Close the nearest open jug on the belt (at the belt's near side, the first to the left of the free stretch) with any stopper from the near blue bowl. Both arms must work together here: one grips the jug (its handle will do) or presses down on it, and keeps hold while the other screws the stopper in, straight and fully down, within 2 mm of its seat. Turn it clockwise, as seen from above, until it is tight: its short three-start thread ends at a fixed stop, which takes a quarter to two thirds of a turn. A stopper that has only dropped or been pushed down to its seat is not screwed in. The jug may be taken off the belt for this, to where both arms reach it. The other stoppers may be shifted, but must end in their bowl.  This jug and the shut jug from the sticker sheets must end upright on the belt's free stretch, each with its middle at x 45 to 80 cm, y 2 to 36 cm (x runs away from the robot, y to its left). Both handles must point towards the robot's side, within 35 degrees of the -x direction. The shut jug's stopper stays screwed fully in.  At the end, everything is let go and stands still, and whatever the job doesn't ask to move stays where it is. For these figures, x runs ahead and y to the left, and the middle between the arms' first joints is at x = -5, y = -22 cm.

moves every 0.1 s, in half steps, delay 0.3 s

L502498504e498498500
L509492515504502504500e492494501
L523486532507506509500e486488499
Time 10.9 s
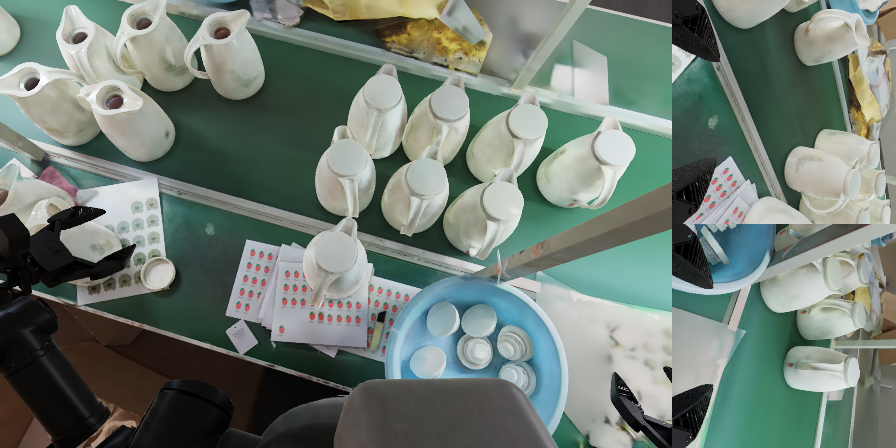C575 R634702238490559580600504509093e571681144 L395701304557560556571500429093e411681203

L541480546509512513500e476482500
L560474557513516513500e470478501
L580474559515518513500e468474499
L602478557515518513500e466470499
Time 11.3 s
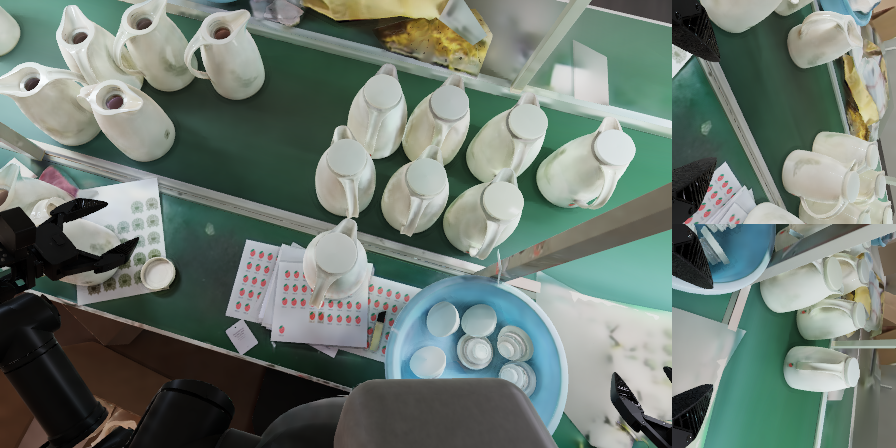C575 R634702238490559580600504509093e571681144 L398699309555560558569505428093e410679203

L625482548515522511500e462466502
L646488536513524505500e460462504
L661496519510524501500e460458506
L671506498508524497500e463458508
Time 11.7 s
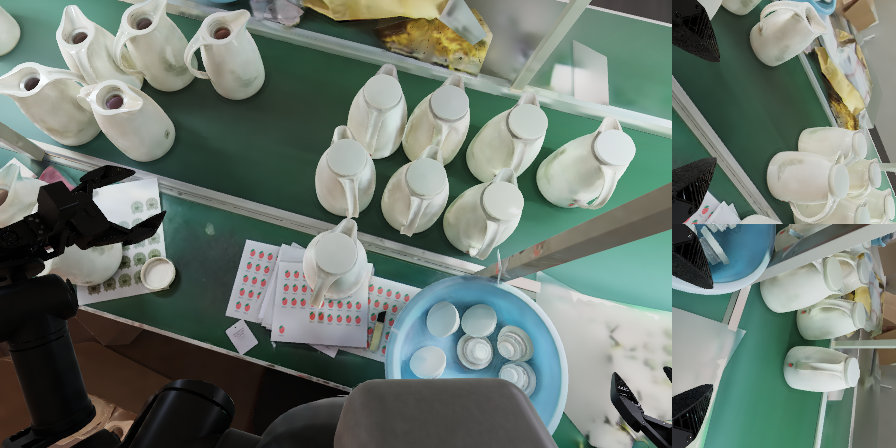C575 R634702238490559580600504509093e571681144 L415693322557557559560520423093e403674203

L674514475503522494500e465458509
L672522454497520490500e465456511
L667526434493518487500e467458515
L651530419489514485500e471460515
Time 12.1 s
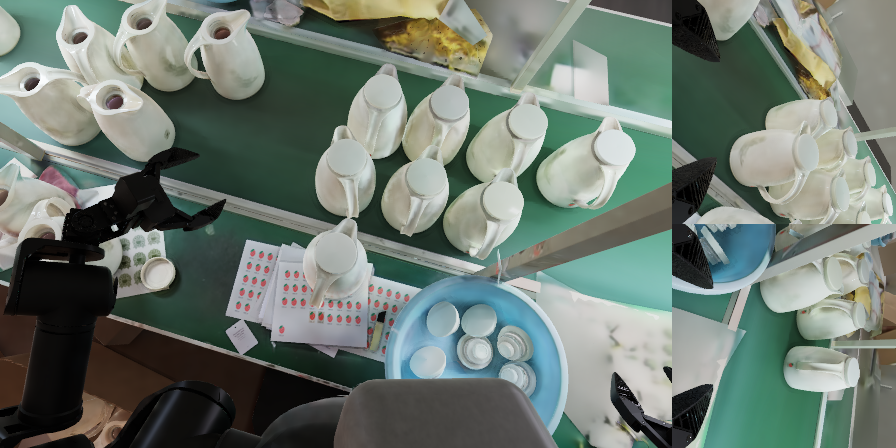C575 R634702238490559580600504509093e571681144 L446691326565552555549526417093e395666205

L634532409485512487500e475462516
L616530405483510488500e479466516
L596528407481506490500e481470516
L576524412481504492500e485474513
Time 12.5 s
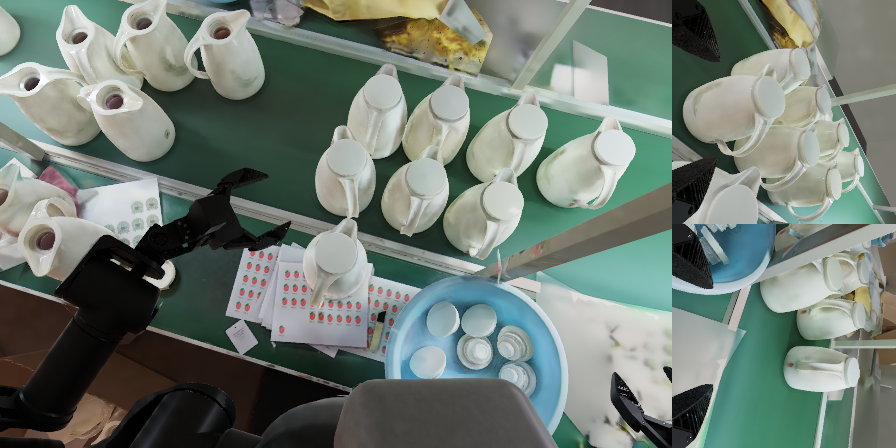C575 R634702238490559580600504509093e571681144 L477695314575547547544518412093e389658207

L557520424485504493500e489480511
L539514444487502495500e493484509
L523510464492502499500e495492507
L510504483e498496504
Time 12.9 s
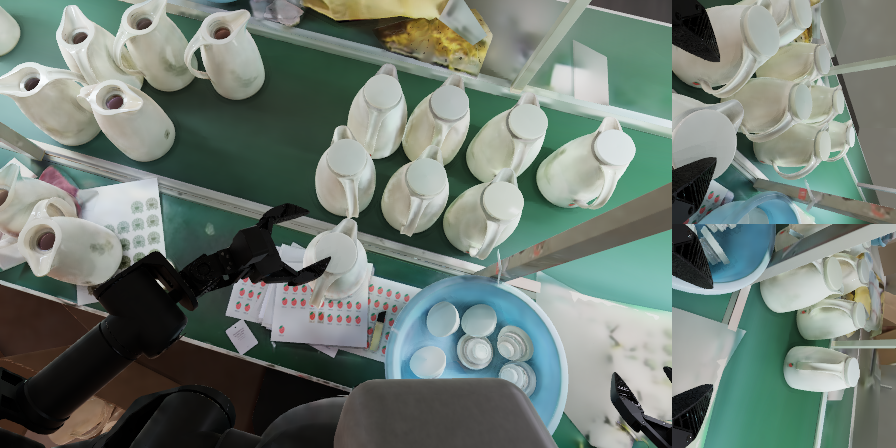C575 R634702238490559580600504509093e571681144 L495700298579546540542505410093e386652210

L503502494
hold
hold
hold
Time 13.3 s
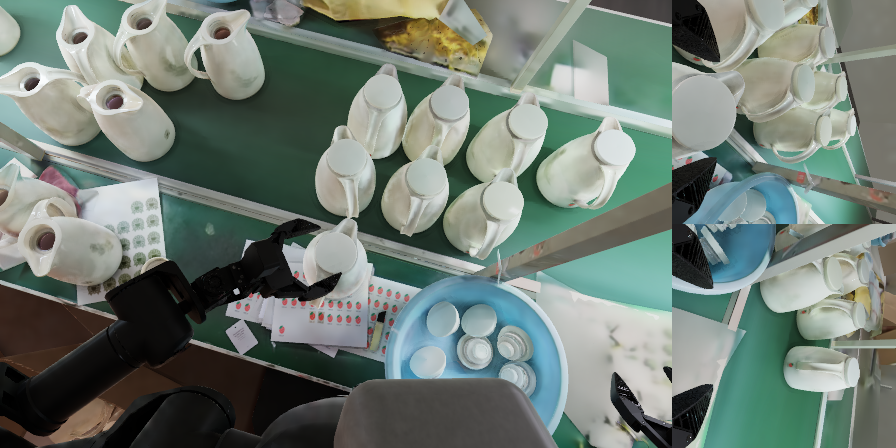C575 R634702238490559580600504509093e571681144 L499701292580547537542500409093e385651212

L506510499
L510516499
L512518501
L512518503
L510520503
L508520503
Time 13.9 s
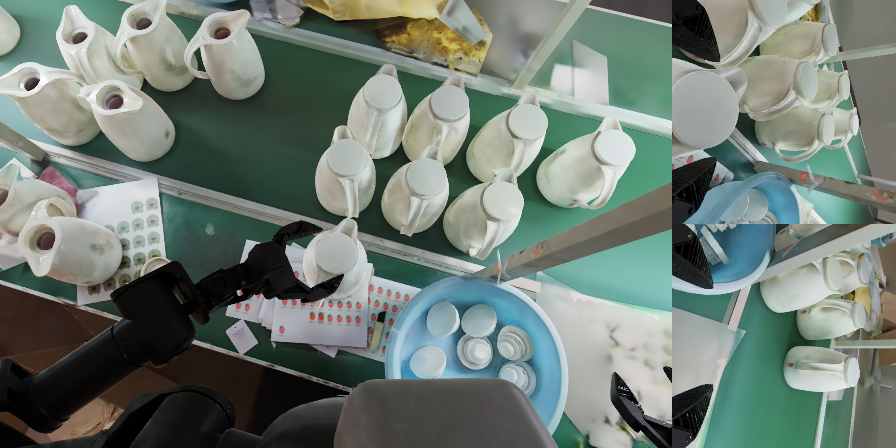C575 R634702238490559580600504509093e571681144 L500703292580547537541500409093e385651213

L506522503
L504522504
L502514502
L502504502
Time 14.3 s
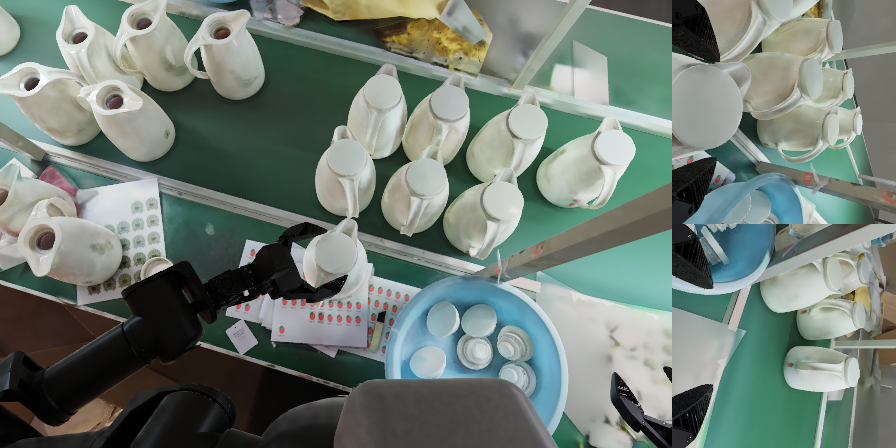C575 R634702238490559580600504509093e571681144 L502707292580547537541500409093e386653215

L500498504500500498465
L500498504500500498466
L500498502500498500471
L500502498498500500483
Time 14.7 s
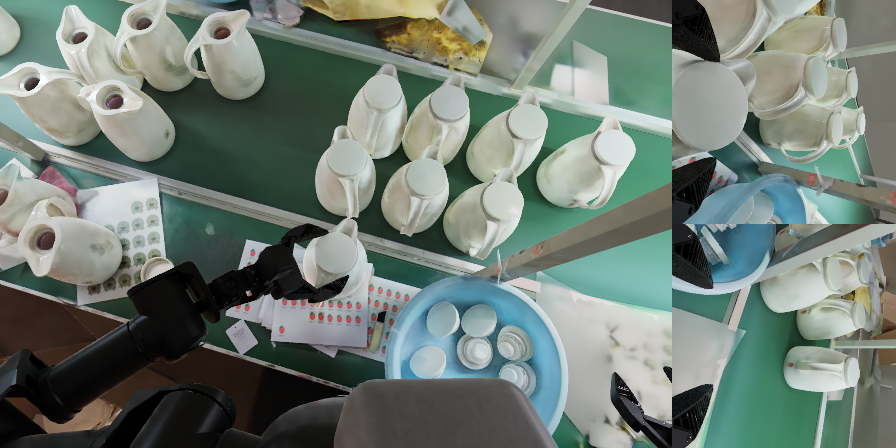C575 R634702238490559580600504509093e571681144 L503710292580547536541500409090e387654216

L492480503498502500482
L487456509498504500482
L467438531502514500490
L449428555508522497490
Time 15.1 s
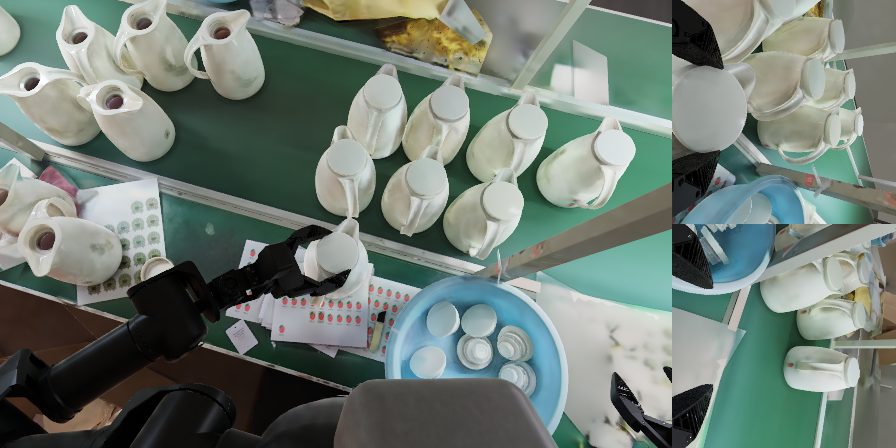C575 R634702238490559580600504509093e571681144 L502709292580547536541499409077e386654216

L433434573508522499490
L432436571506522499490
L445440559506518499490
L453448555508514499490
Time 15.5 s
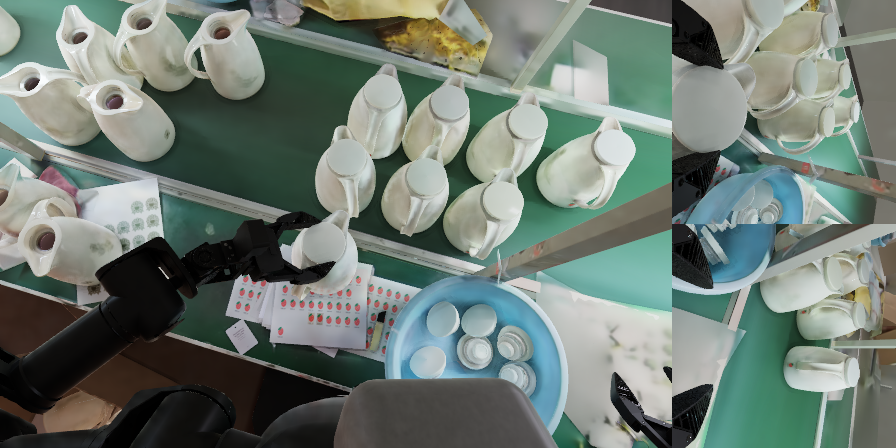C575 R634702238490559580600504509093e571681144 L495700297584548525530497405077e384649219

L477466532506508497490
L494480519
L505486506
L506486503
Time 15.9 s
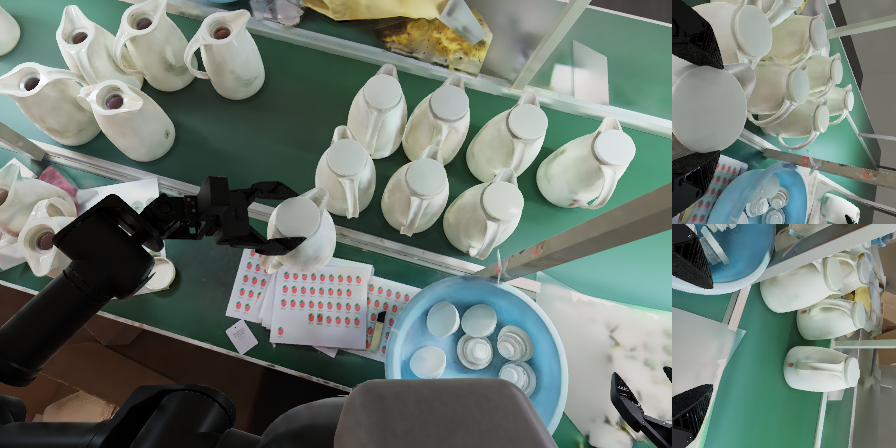C575 R634702238490559580600504509093e571681144 L484692306587548514517498402077e383644224

L506486503
L504490504
L502492502
L500496502
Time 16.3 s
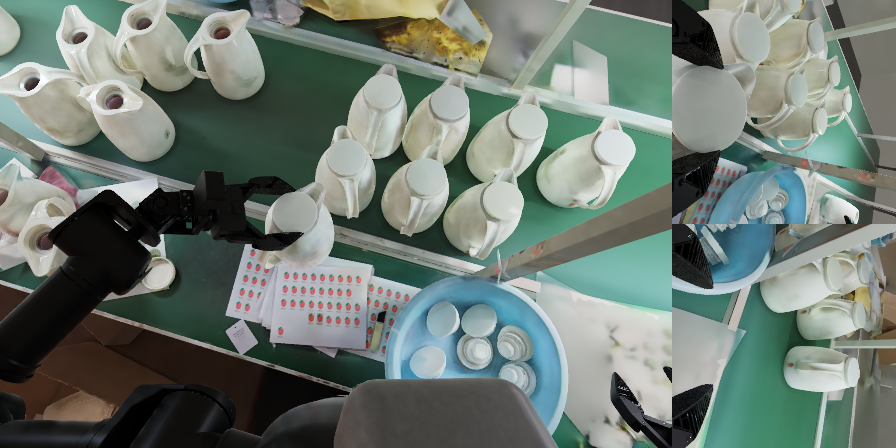C575 R634702238490559580600504509093e571681144 L483691307587547515517499401077e383644225

hold
hold
hold
L494502503e498496502
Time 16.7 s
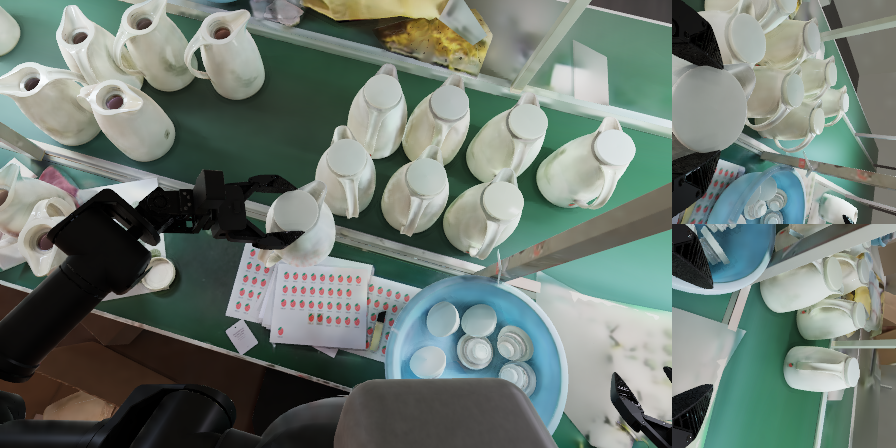C575 R634702238490559580600504509093e571681144 L484690307587547515517500401077e383644225

L479508512498496504490e496490502
L458514526497492508490e494480505
L438520542497488510490e493470509
L419522554497486512490e491460513
L406522563497486514490e492454517
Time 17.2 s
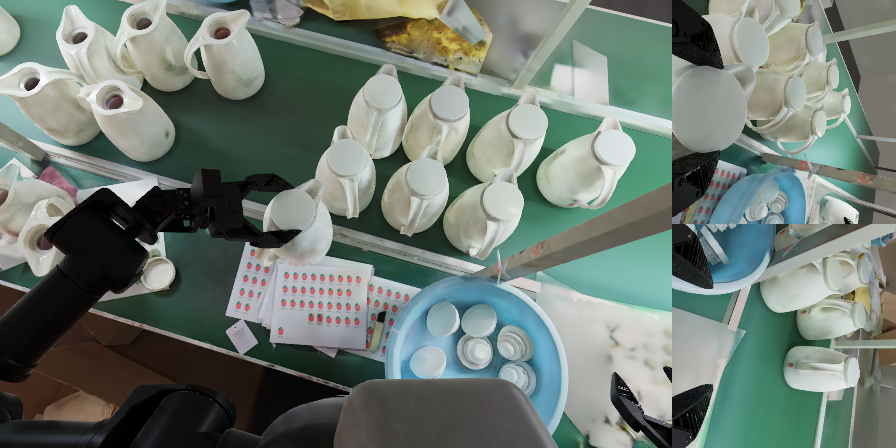C575 R634702238490559580600504509093e571681144 L481691309586548516518499402077e382642226

L398516572500484516490e494452525
L397510578500484516490e497452530
L401502584501484514490e500452538
L408496591503484512490e504458546
